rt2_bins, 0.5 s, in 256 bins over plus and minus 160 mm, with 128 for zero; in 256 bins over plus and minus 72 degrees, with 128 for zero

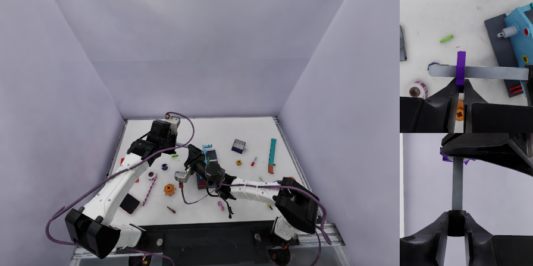R 343 73 253, 73 69 -2, 1 2 100, 20. L 359 153 251, 68 -23 -70, -30 -95 2, 8. Camera -55 41 878, 62 -2 -79, -4 -100 0

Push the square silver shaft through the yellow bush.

0 128 128 128 128 128 128 237 126 120 128 127 128 128 255
